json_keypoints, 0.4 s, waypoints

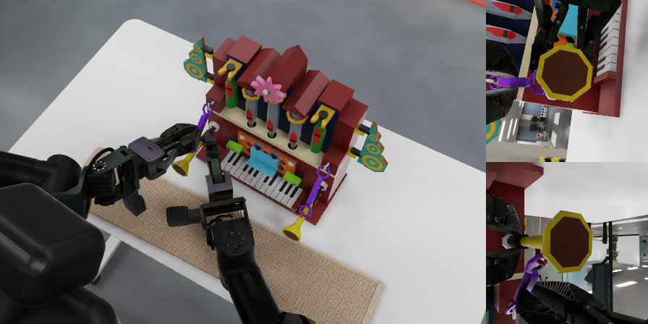R 553 92 101, 74 68 -2, 3 0 100, 18. L 526 105 164, 93 -26 -25, 22 96 -18, 12. Camera 5 -327 1204, 42 25 -87, 51 -86 0
{"right": {"points": [464.3, 11.0, 103.2, 552.2, 92.2, 82.4, 553.2, 92.1, 120.2]}, "left": {"points": [413.9, 135.5, 193.6, 529.4, 119.8, 161.1, 522.6, 89.5, 166.9]}}

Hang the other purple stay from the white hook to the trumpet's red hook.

{"right": {"points": [463.4, 10.9, 103.1, 551.2, 92.1, 74.9, 552.5, 91.9, 127.7]}, "left": {"points": [413.8, 135.6, 193.6, 530.6, 125.0, 160.4, 521.4, 84.5, 168.2]}}
